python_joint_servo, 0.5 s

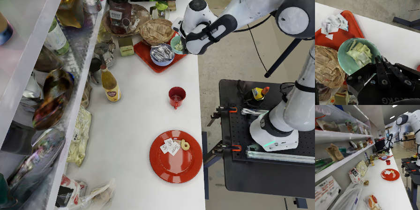R joints -36 19 -8 -129 -7 157 -55, 410 -410 142, 6 -18 -98, -31 93 -19, 5. Camera 496 369 1008, 3 -45 -89, -100 -8 0
arm.servo_j([-0.626, 0.334, -0.146, -2.255, -0.131, 2.737, -0.958])
arm.gripper.move(0.005)

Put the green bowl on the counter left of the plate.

arm.servo_j([-0.340, 0.066, -0.142, -2.605, -0.364, 2.777, -0.462])
arm.gripper.move(0.000)
